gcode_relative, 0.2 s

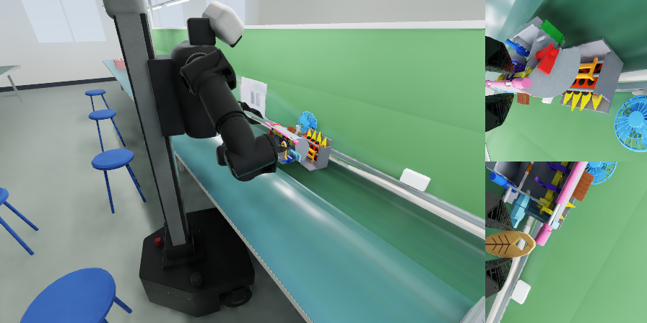R 324 -146 190, 99 10 -10, 14 -87 47, 33. L 328 159 214, 73 -59 -35, 47 6 88, 23. Camera -78 -940 647, 23 83 -51, 96 -27 0

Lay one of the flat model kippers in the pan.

T1 G91 G1 X0.4 Y3.6 Z-1.0 A0.4 B-0.3 C0.1 S21.6
T2 G91 G1 X0.0 Y0.0 Z0.0 A0.0 B0.0 C0.0 S22.2
